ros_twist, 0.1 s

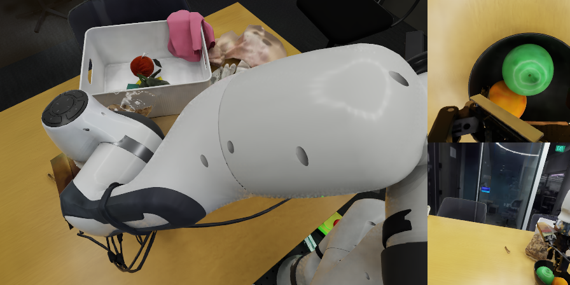R 437 207 111, -1 -1 -100, 97 -25 -1, 84. Camera 127 204 763, 37 -32 -87, -66 -75 0

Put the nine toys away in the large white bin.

twist: {linear: {x: -0.003, y: 0.003, z: -0.011}, angular: {x: 0.00, y: 0.00, z: 0.00}}
gripper: {position: 0.084}
